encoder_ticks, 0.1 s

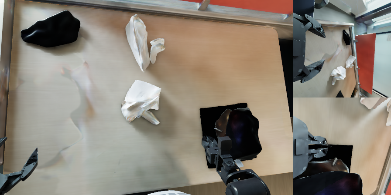R joints 46 -15 -10 -143 -11 63 -5, 226 -343 17, 50 -16 -85, 5 -98 20, 9. L joints 32 8 59 -140 1 46 -78, 273 434 230, 75 -35 -57, -40 -92 4, 92. Camera 306 194 919, 15 -24 -96, -4 -97 24
2573,1876,1933,417,1920,2766,1992,9,2413,2139,2723,460,2064,2571,1166,92

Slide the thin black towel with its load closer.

2547,1900,1964,406,1927,2795,1958,0,2413,2139,2723,460,2064,2571,1166,92
